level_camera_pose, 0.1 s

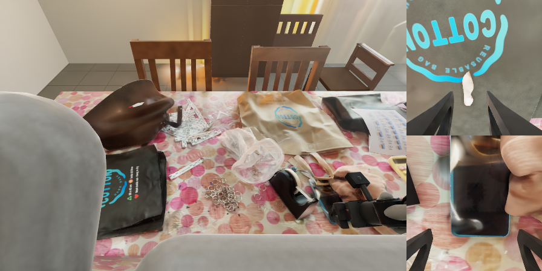R 439 608 259, -4 93 36, 99 1 10, 89. L -401 571 337, 0 100 1, 3 1 -100, 34. Base. Camera 657, 0 71 70, 100 0 0
R610652315496593536599501510089 L400643334500600501503501400034 B500500500

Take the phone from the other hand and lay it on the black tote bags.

R610652316496591540599500511090 L400643334500600501503501400036
